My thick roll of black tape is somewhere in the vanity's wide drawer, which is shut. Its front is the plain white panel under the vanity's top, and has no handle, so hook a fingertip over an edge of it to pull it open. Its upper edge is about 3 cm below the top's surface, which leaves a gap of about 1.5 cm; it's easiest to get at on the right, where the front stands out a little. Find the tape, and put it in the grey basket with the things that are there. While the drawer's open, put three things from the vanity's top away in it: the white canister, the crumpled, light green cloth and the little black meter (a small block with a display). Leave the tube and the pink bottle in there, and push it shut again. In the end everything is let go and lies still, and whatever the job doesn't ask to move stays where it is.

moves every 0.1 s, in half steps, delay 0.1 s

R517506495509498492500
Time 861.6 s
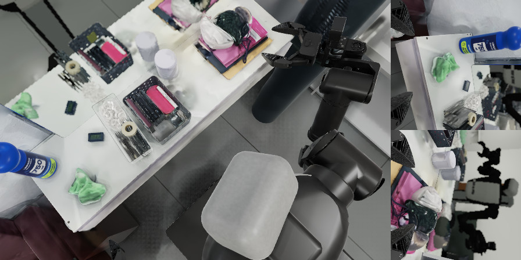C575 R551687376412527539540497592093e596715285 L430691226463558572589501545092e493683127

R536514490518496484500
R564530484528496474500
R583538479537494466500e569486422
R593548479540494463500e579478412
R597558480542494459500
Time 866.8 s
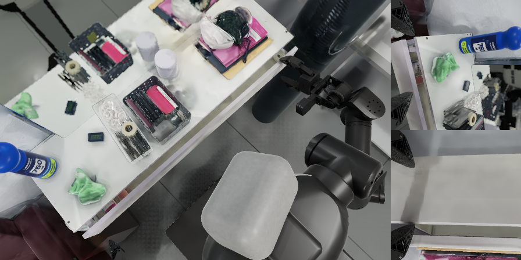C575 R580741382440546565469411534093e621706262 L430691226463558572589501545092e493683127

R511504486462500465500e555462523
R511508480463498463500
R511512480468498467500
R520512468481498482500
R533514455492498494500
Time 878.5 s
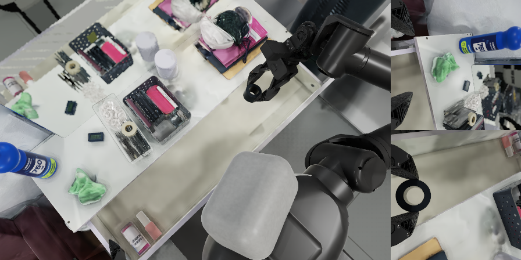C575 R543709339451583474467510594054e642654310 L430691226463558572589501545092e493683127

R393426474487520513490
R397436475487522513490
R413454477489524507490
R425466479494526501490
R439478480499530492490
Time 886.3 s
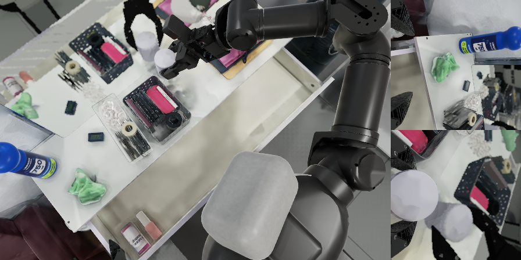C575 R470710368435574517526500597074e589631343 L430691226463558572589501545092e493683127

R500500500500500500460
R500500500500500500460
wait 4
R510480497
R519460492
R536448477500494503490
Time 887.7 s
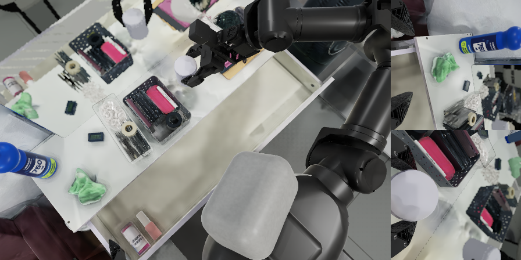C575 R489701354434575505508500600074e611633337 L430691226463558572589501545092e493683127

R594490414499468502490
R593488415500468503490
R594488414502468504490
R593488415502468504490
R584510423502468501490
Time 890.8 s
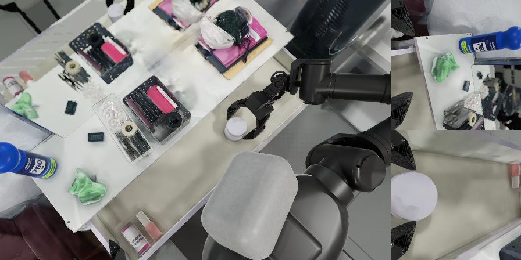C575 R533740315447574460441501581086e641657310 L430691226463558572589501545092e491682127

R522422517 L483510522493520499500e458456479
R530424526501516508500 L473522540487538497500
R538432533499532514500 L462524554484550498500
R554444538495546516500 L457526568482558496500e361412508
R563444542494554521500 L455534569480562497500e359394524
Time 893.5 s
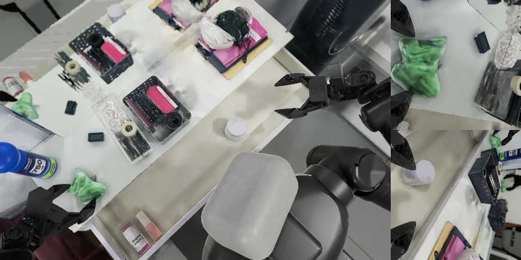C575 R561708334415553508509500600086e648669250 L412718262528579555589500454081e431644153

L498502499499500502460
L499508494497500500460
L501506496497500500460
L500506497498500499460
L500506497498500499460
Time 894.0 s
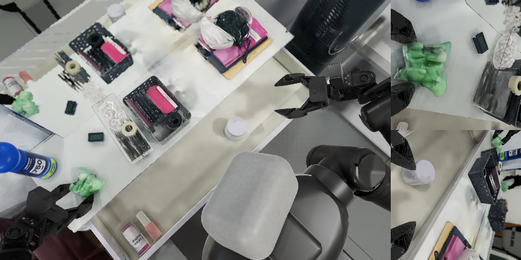C575 R561708334415553508509500600086e648669250 L411718262528579555589500454060e431644153

L501506496
L501506496
L502506497
L502506497
L501506496
L501506496
L501506496
L501506496
L504482495
L505460494
L514440498502502501490
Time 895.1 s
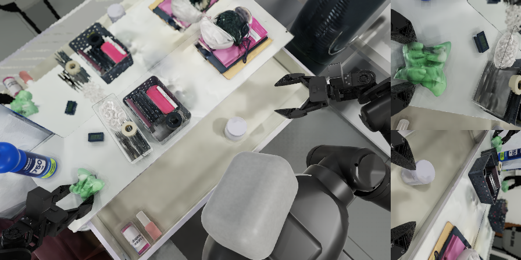C575 R561708334415553508509500600086e648669250 L412717261529579554589499454059e431644152

L524430499
L558450495504506501490
L586470491504510501490
L614484485502512501490
L625484484502512501490
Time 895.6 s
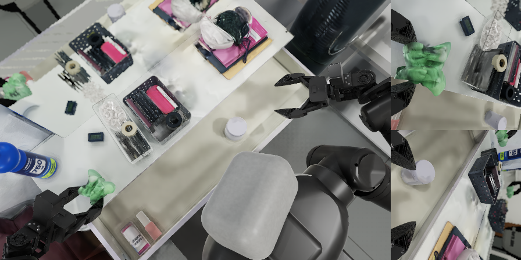C575 R561708334415553508509500600086e648669250 L426707259531579553587499450059e435646147

L629492485502514501490
L628500486502514501490
L618530496502516501490
L607556506502516501490
L595588512498516499490
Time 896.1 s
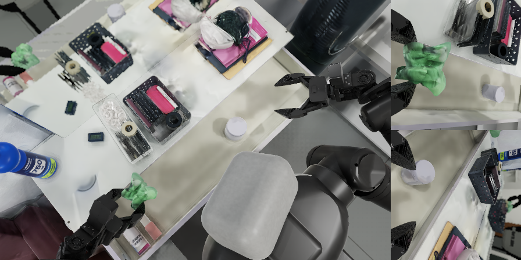C575 R561708334415553508509500600086e648669250 L456710257535579551581501441059e438648144

L580606518497516498490
L564610515495512496490
L554606512497510498490
L537598509497506498490
L524592501
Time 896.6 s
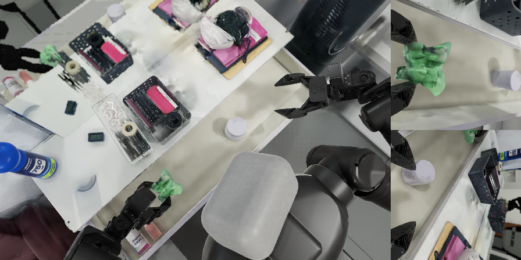C575 R561708334415553508509500600086e648669250 L472735262540578547575502434059e428647157

L512572501
L508554499
L504536501
L503530500
L502514501500502500522
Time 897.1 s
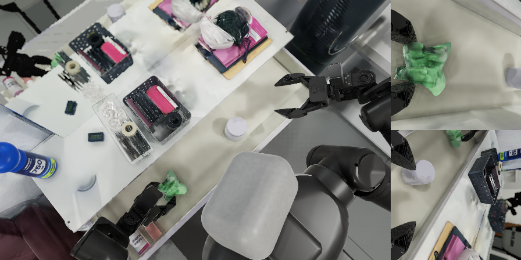C575 R561708334415553508509500600086e648669250 L475750263541579546574500433059e425649167

L500506497500500500522
L500502497500500500519
L500500500500500500509
hold
hold
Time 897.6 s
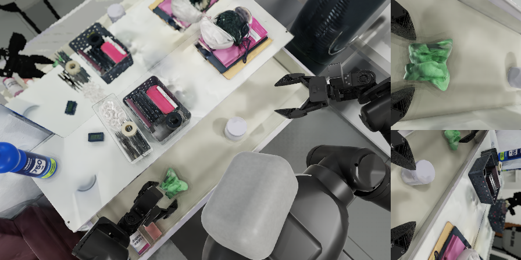C575 R561708334415553508509500600086e648669250 L475751263541579546574500433080e425650167

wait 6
L497478498
L493454492
L483424492
L480406489
L463392489504488501495
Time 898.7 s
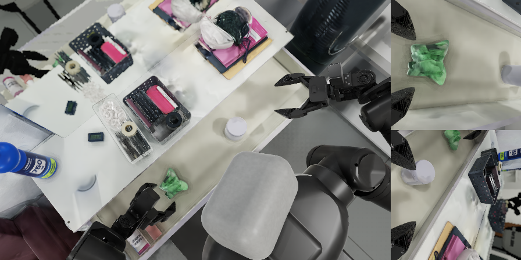C575 R561708334415553508509500600086e648669250 L473741260542579544574498432080e428648159

L449388488507478501495
L433386488510472500490
L425386489510470500492
L414400511509466502490
L410416533509464502493
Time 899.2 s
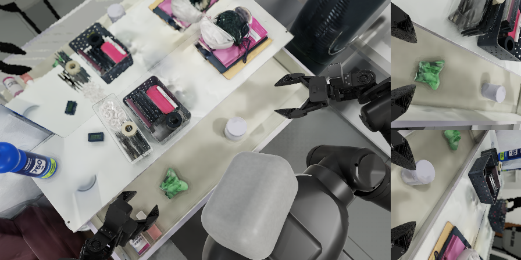C575 R561708334415553508509500600086e648669250 L460714256534576555586499450070e440650141

L404446564509466502500
L402468586507468501500
L407488595506470499500
L412498599503470500500
L417506595501472498500
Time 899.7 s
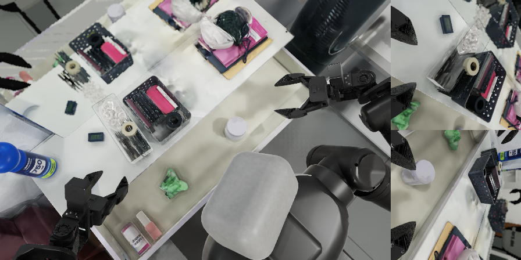C575 R561708334415553508509500600086e648669250 L436703275514572568598501478065e432643151

L417506595504474498500
L430508579502476497500
L441510565501480498500
L458506546500486500500
L472504529500490500500
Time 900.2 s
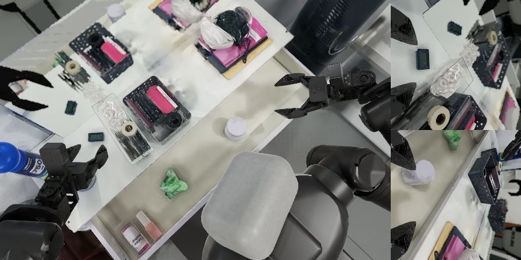C575 R561708334415553508509500600086e648669250 L418703296501569572600500499065e424635170

L486502514
L495502503
hold
hold
L499518507500502500500
L499534514
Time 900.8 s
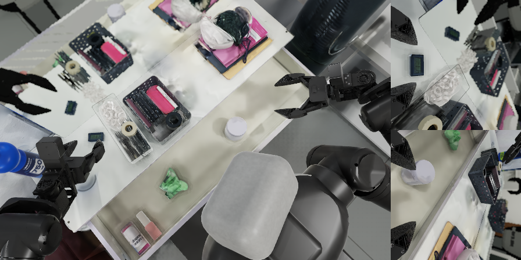C575 R561708334415553508509500600086e648669250 L416704300499569572600500502065e423635174

L502550517498504499500
L502556517497506500500
L502552514
L501544511
L500534510
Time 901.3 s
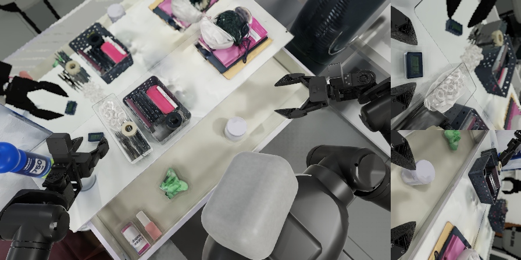C575 R561708334415553508509500600086e648669250 L416713304501569572600500499065e421637179

L499530507
L500518503500500500460
L500510497498500499460
L498504499500500500460
L498502499500500500460
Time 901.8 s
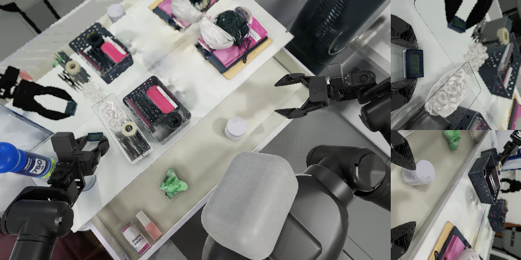C575 R561708334415553508509500600086e648669250 L416718306501569572600500499050e421639182

L500504497500500500460
L500504497500500500460
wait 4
L499482492
L500460484
L506438477
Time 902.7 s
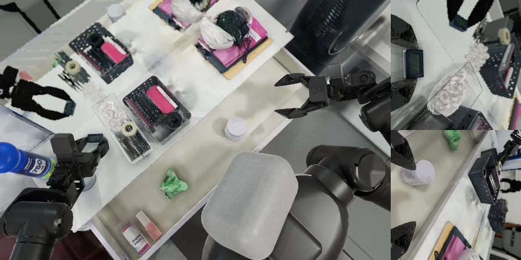C575 R561708334415553508509500600086e648669250 L416717304501570571600499499050e421638180

L514424470502502501490
L535444449500512503490
L556462435500520503490
L573482417499522502490
L579484412499524502490
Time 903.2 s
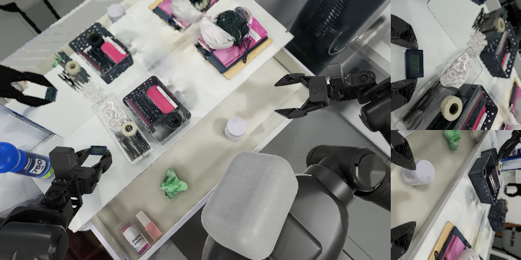C575 R561708334415553508509500600086e648669250 L426707290508571569599500488050e425638166

L583486408499524502490
L581484411499522502490
L582490412499524502490
L581494414500524503490
L571520426499524502490
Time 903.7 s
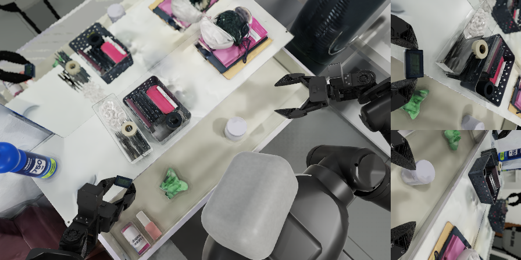C575 R561708334415553508509500600086e648669250 L447707265523574563594499466050e436646146

L563544440498526503490
L555582459497526500490
L548606474496524499490
L540618478492522497490
L532614485492520497490
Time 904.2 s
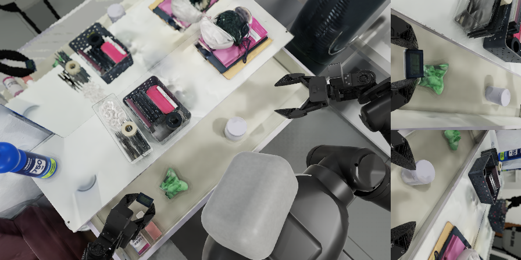C575 R561708334415553508509500600086e648669250 L459721255533576556585502447050e444653137

L519604489494510498490
L509592492
L503570492
L501552496
L498536499
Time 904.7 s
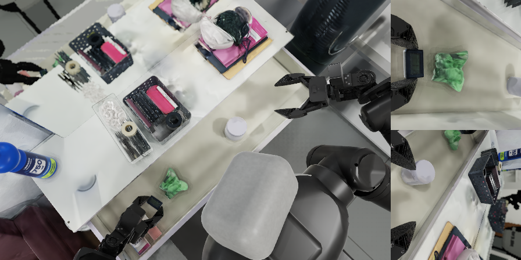C575 R561708334415553508509500600086e648669250 L464746252538577551580500440050e436651146

L498530499
L497516500500500500514
L499504502500500500514
L496498505502500501512
L496498505502500501506
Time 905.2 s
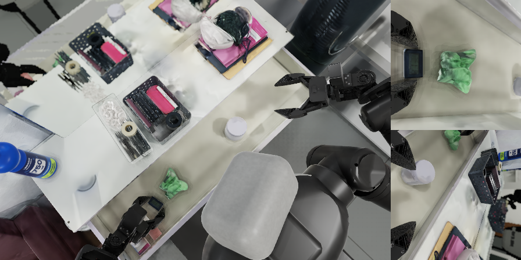C575 R561708334415553508509500600086e648669250 L464751252539577550580499440059e433651149

L498498503
L498498503
L498498503
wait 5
R521502493499502502489 L497474498
R541506487500506503489 L497450495
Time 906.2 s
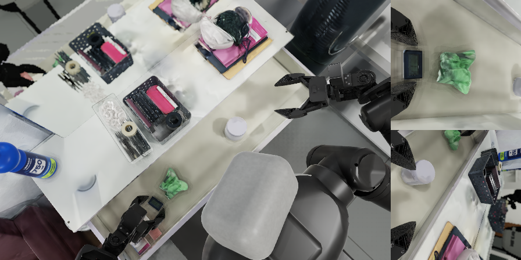C575 R561707334415552507509500600086e647669248 L464750252539577550580499440063e435651148

R577516480499512504467 L488420493
R599520471499514507472 L483400486
R616526469499518507460 L463390473504500501511
R620528467499518507465e470480435 L448388456503500502511
R605544473501520508460e479484458 L434394445502496504518
